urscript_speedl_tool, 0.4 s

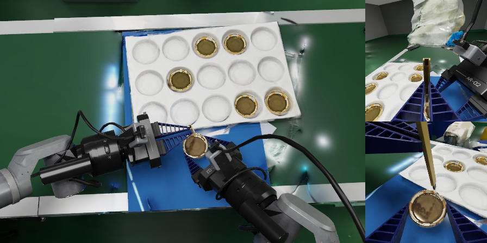R 41 813 190, -60 42 68, 75 1 66, 67. L 17 717 204, 96 6 29, 28 9 -96, 10. Camera 879, 1 95 30, 100 -1 0

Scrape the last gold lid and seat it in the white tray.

speedl(in_tool([-0.004, 0.002, 0.000, 0.00, -0.01, 0.00]), a=5) # right
rq_move(192) # right
speedl(in_tool([0.001, 0.014, 0.035, 0.01, 0.16, -0.07]), a=5) # left
rq_move(255) # left
